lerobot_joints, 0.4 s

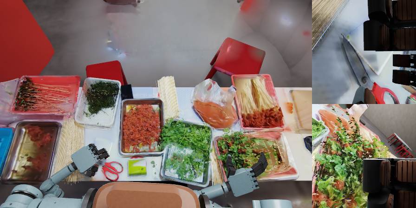R joints 87 -94 35 67 -100 -130 -38, 273 -416 229, 78 -1 -63, -2 100 -3, 124, tips -77 -50 122, -115 -189 105, -91 -202 100, -14 -82 62, 6 -92 53. L joints -61 -70 -99 76 -134 -74 -40, 271 286 45, 11 -6 -99, 86 -49 13, 46, tips -73 76 106, -79 131 114, -56 143 112, -12 82 60, 8 92 53. Camera 16 -19 1273, 45 1 -89, 5 -100 1
{"right_j1.pos": 86.7, "right_j2.pos": -94.4, "right_j3.pos": 34.8, "right_j4.pos": 67.2, "right_j5.pos": -99.9, "right_j6.pos": -129.9, "right_j7.pos": -37.9, "right_grip.pos": 85, "right_thumb_x.pos": -77.4, "right_thumb_y.pos": -49.8, "right_thumb_z.pos": 121.7, "right_index_x.pos": -115.5, "right_index_y.pos": -189.0, "right_index_z.pos": 104.8, "right_middle_x.pos": -91.1, "right_middle_y.pos": -202.1, "right_middle_z.pos": 100.2, "right_ring_x.pos": -14.1, "right_ring_y.pos": -81.5, "right_ring_z.pos": 61.5, "right_little_x.pos": 5.6, "right_little_y.pos": -91.7, "right_little_z.pos": 52.8, "left_j1.pos": -60.9, "left_j2.pos": -70.3, "left_j3.pos": -99.5, "left_j4.pos": 76.2, "left_j5.pos": -134.3, "left_j6.pos": -74.2, "left_j7.pos": -39.9, "left_grip.pos": 31, "left_thumb_x.pos": -72.8, "left_thumb_y.pos": 75.6, "left_thumb_z.pos": 106.5, "left_index_x.pos": -78.8, "left_index_y.pos": 131.1, "left_index_z.pos": 113.6, "left_middle_x.pos": -55.7, "left_middle_y.pos": 142.6, "left_middle_z.pos": 112.3, "left_ring_x.pos": -12.0, "left_ring_y.pos": 82.1, "left_ring_z.pos": 60.4, "left_little_x.pos": 8.3, "left_little_y.pos": 91.8, "left_little_z.pos": 53.1}

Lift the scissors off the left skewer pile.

{"right_j1.pos": 86.7, "right_j2.pos": -94.4, "right_j3.pos": 34.8, "right_j4.pos": 67.2, "right_j5.pos": -99.9, "right_j6.pos": -129.9, "right_j7.pos": -37.9, "right_grip.pos": 87, "right_thumb_x.pos": -77.1, "right_thumb_y.pos": -50.3, "right_thumb_z.pos": 121.5, "right_index_x.pos": -115.4, "right_index_y.pos": -188.8, "right_index_z.pos": 104.9, "right_middle_x.pos": -90.7, "right_middle_y.pos": -201.4, "right_middle_z.pos": 100.7, "right_ring_x.pos": -14.1, "right_ring_y.pos": -81.5, "right_ring_z.pos": 61.5, "right_little_x.pos": 5.6, "right_little_y.pos": -91.7, "right_little_z.pos": 52.8, "left_j1.pos": -64.6, "left_j2.pos": -71.8, "left_j3.pos": -97.5, "left_j4.pos": 66.1, "left_j5.pos": -134.4, "left_j6.pos": -77.8, "left_j7.pos": -33.8, "left_grip.pos": 33, "left_thumb_x.pos": -72.5, "left_thumb_y.pos": 76.0, "left_thumb_z.pos": 106.1, "left_index_x.pos": -78.5, "left_index_y.pos": 130.5, "left_index_z.pos": 113.5, "left_middle_x.pos": -55.4, "left_middle_y.pos": 141.9, "left_middle_z.pos": 112.2, "left_ring_x.pos": -12.1, "left_ring_y.pos": 82.3, "left_ring_z.pos": 60.9, "left_little_x.pos": 8.3, "left_little_y.pos": 92.0, "left_little_z.pos": 53.7}
